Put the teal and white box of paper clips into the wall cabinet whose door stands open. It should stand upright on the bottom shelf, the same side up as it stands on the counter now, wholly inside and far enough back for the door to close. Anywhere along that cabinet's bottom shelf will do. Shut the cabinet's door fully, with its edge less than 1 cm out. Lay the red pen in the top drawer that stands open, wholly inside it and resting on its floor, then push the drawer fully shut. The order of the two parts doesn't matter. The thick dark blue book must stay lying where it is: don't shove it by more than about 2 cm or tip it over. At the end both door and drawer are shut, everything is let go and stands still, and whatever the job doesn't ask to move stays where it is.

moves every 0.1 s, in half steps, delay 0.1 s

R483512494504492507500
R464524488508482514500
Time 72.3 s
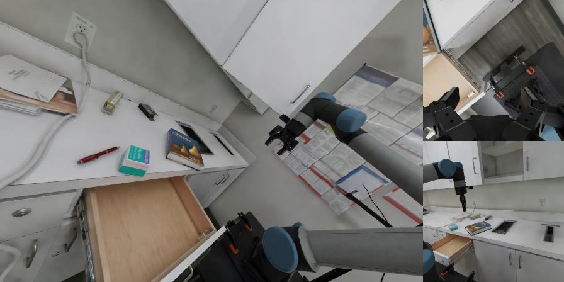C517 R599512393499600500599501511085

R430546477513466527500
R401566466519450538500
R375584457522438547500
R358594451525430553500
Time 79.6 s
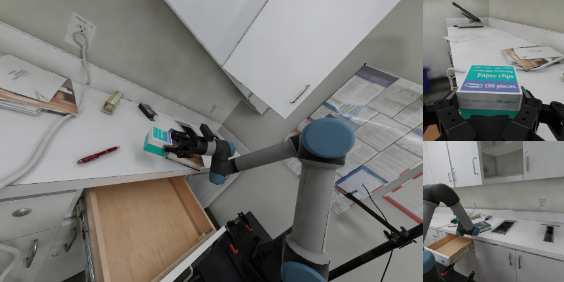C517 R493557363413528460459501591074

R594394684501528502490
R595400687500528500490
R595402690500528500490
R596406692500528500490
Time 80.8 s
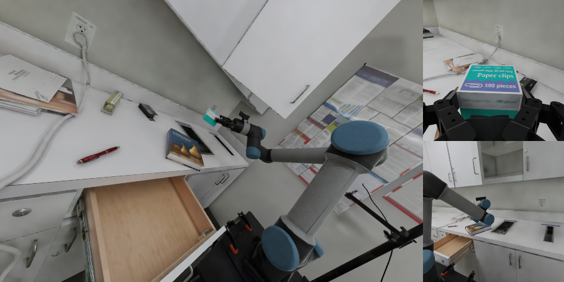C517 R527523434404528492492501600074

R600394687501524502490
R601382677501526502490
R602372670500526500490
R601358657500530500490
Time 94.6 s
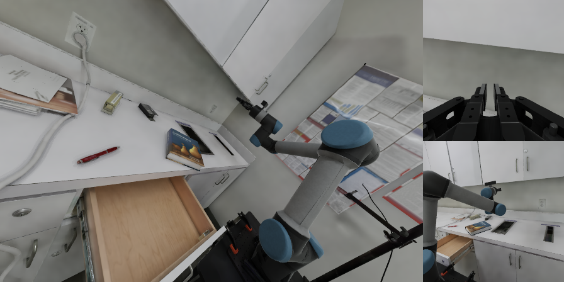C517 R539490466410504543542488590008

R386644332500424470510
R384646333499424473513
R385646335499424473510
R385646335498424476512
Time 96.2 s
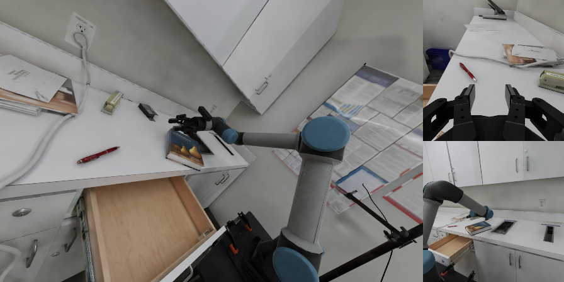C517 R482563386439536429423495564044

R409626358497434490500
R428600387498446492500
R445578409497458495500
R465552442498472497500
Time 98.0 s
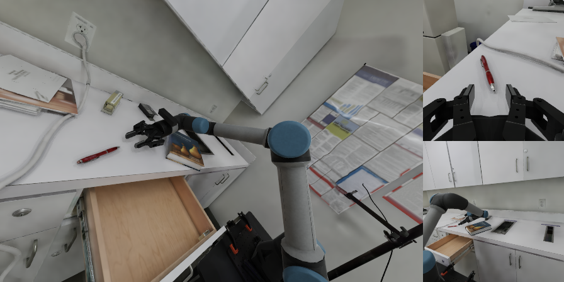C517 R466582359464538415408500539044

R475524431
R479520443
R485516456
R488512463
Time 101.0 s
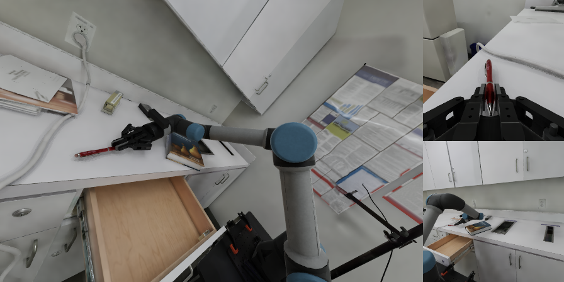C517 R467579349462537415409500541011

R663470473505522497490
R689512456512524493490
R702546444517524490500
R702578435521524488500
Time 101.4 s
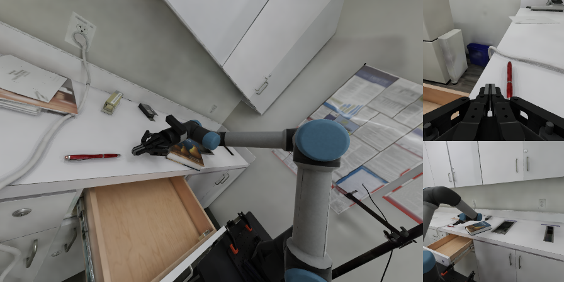C517 R485578346457540419412501548001

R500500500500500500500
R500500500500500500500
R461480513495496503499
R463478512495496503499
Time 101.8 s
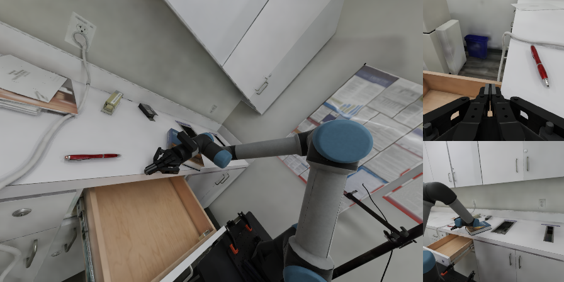C517 R494583343455544422414502551001

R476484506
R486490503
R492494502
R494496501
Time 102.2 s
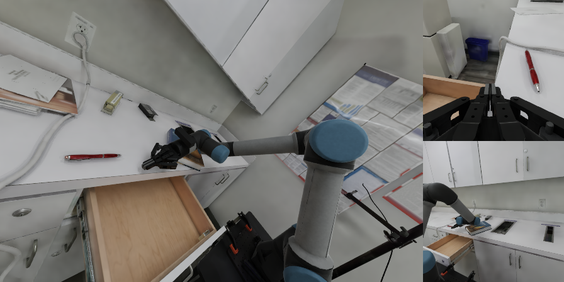C517 R492581344455543421414502550001

R496496500
hold
hold
hold
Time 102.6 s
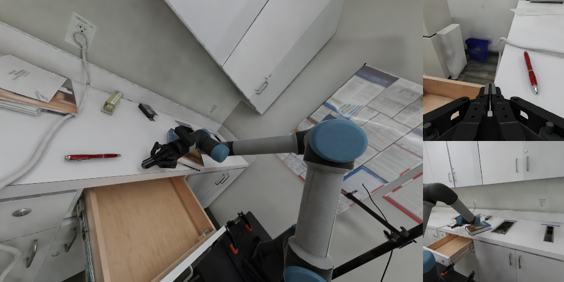C517 R491581344455542421413502550001

hold
hold
R478496514501500502530
R457490529501498502530
R421484544499498503540
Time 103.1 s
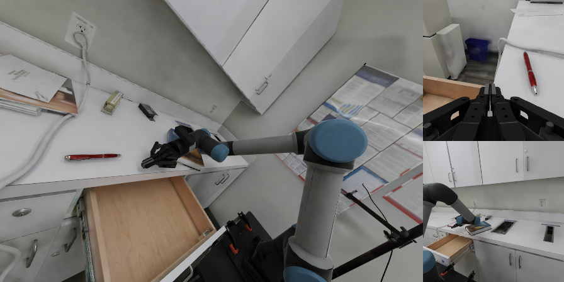C517 R489580345455542421413501550005

R393480555499498503540
R381492537499498503535
R378506515499498503519
R398522486499498503508
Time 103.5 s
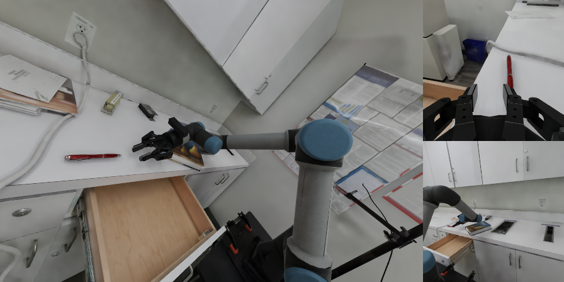C517 R477579350455542421413500549041

R419536461
R441538453
R457538451
R469530458
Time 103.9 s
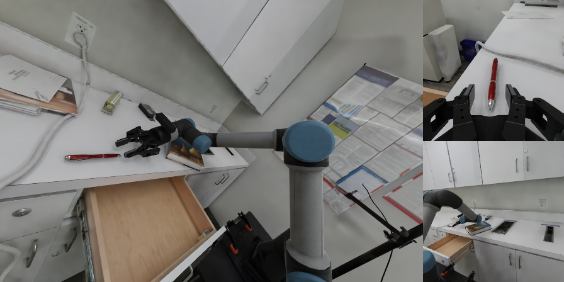C517 R467583345455541420413499549044

R478524464
R486516476
R491510484
R495506491
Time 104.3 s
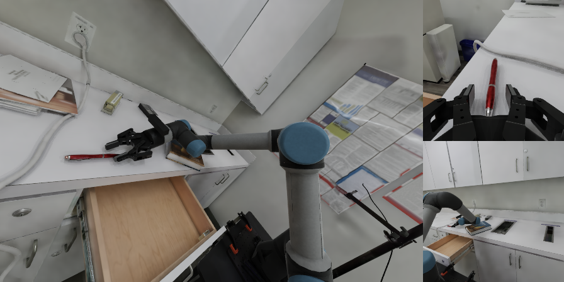C517 R465585342455541420413499549044

R498504497
R499502498500500500460
R500502500500500500460
R500500500500500500460
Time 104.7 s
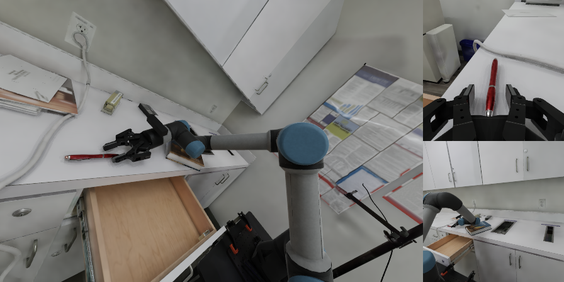C517 R465586341455541420413499549044

hold
R500500500500500500465
R500500500500500500481
R500500500500500500488
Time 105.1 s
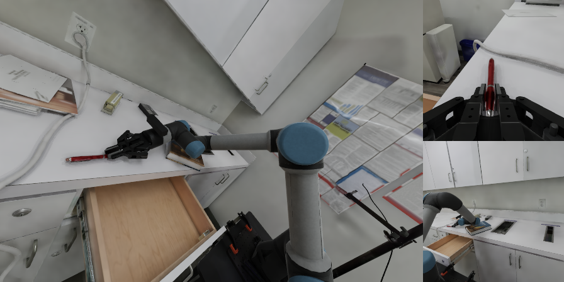C517 R465586341455541420413499549012

R500500500500500500488
R500500500500500500488
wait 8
R505500513500494500490
R512498525500488500490
R520498544500480500490
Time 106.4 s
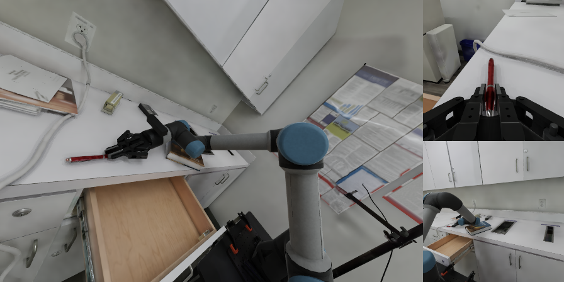C517 R465586342457541419412499547012

R527498561500472500490
R535498575500466500490
R539500581500464500490
R541500582499462498490
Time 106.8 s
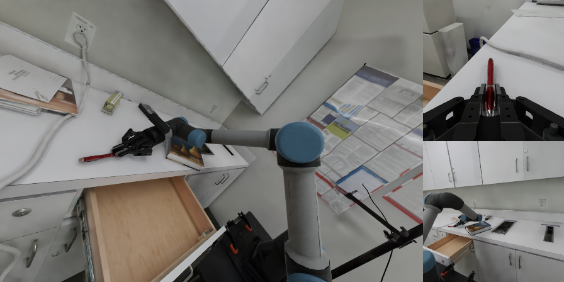C517 R468586350468541415406499535012

R543498581499462498490
R537498571499468498490
R534500561500472500490
R524500544500480500490
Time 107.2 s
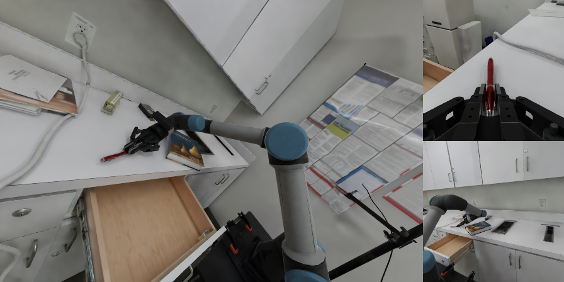C517 R473586359480541411402500522012

R516500528500488500490
R510500517500494500527
R505500509500496500527
R503500505500498500527
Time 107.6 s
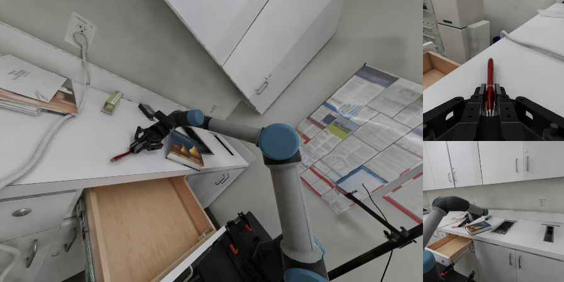C517 R474586361484541410402500518012

R502500503500500500527
R502500503500500500524
R502500503500500500508
hold
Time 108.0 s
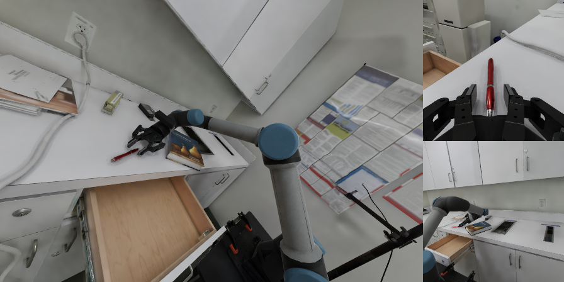C517 R474586362484541410402500517039

hold
hold
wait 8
R497496486511500499500
R493492472523500496500
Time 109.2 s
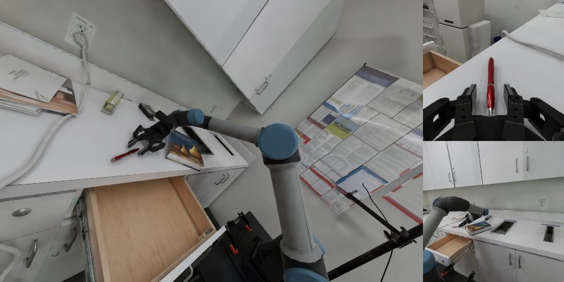C517 R474586362484541410402500517039

R494494460533500493500
R492496452540500494500
R493498456537502493500
R494502460534502495500
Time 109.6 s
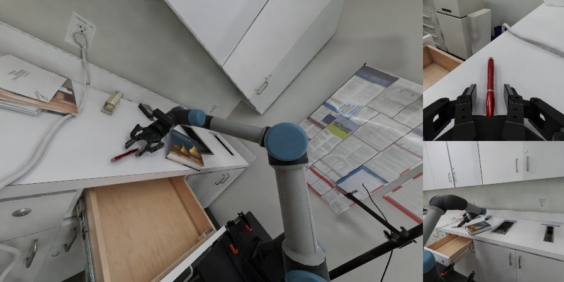C517 R473586356486555418402500517039

R496500472523502496500
R496498481515500498500
R499496489509500500500
R499496494
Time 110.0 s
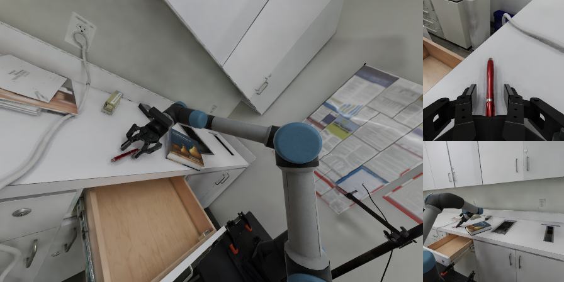C517 R473586354486561422402500518039

R500494496503500501461
R501494497500500500461
R501494497500500500461
R502496499
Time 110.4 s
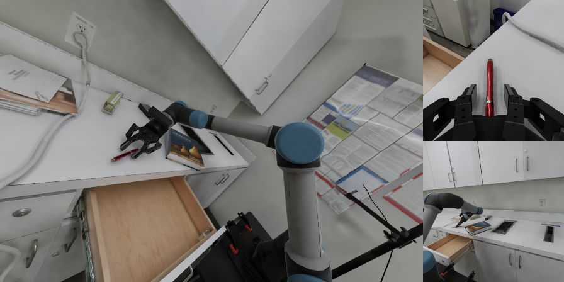C517 R473586354486562423402500518030

R502498499500500500470
R502500499500500500486
R500500500500500500489
R500502500500500500489
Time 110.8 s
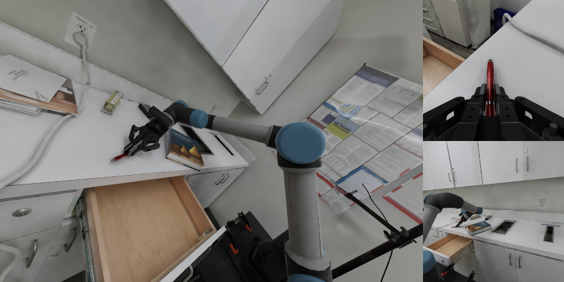C517 R473585353486562423402500518011

R500502500500500500489
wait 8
R503476501
R503450501
R529428495497506502490
R554412490493512504490
R600432474490520506490
R639458457489526504490
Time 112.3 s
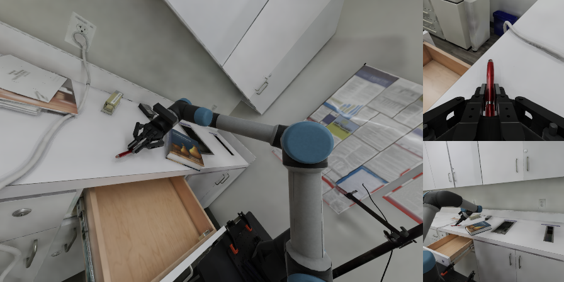C517 R479577352482560422402500522011

R664498441490530503490
R679532430494530501490
R676568422500528500490
R672596418503524498490
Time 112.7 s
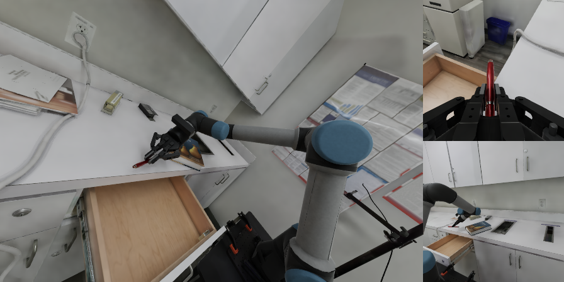C517 R496579345474557422405500532011

R657622419505520497490
R644642422506516499490
R626658430508512498490
R612670438508510498490
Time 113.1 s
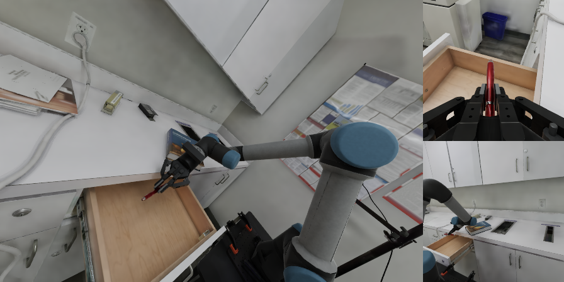C517 R515594335468559426408500539011

R587664451505508497490
R566656463503506498490
R544630476
R527610487
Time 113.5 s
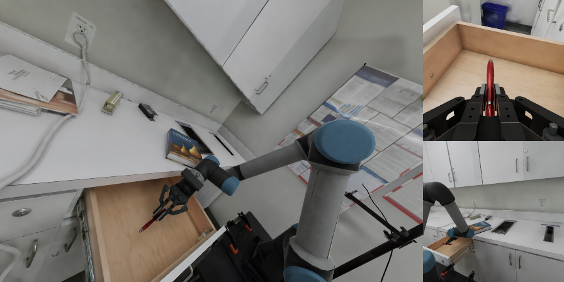C517 R525615329467561429409500542011

R515582494
R508564498
R504542500
R503526501
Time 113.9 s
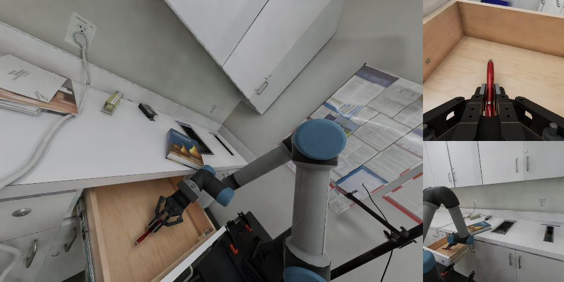C517 R527623329466562429409500542011

R501514502500500500520
R501508502500500500520
R499504503500500500520
R499500503500500500520
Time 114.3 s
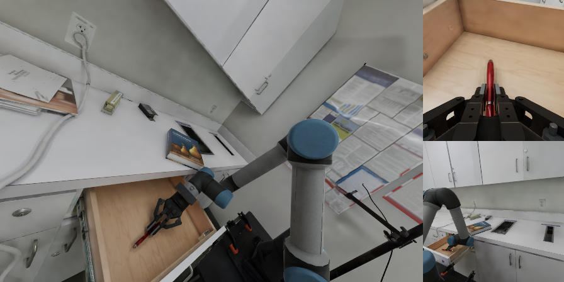C517 R527625329466562429409500542021

R499498503500500500517
hold
hold
hold
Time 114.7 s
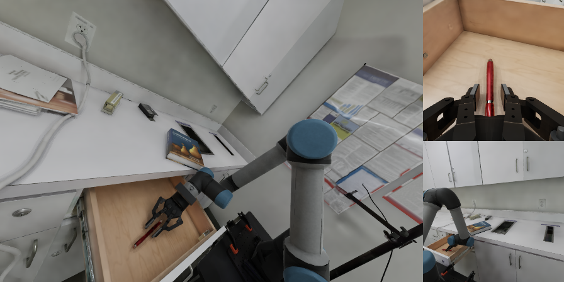C517 R527625329466561429409500542031

hold
hold
hold
hold
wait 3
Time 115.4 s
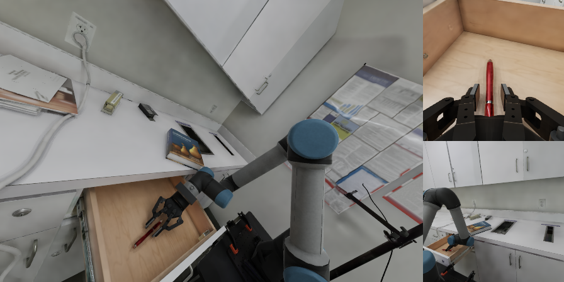C517 R527625329466562429409500542031

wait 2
R506476510
R513452520501502497500
R538414522503514485500
R561384523504526470500
R587380509503544452500
R604384494503556439500
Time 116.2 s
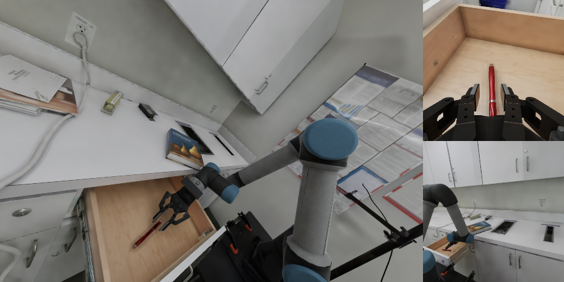C517 R533612332467566433414508551031

R616402479500566431491
R624416467500572427491
R626432459501576424484
R628442454501578424484
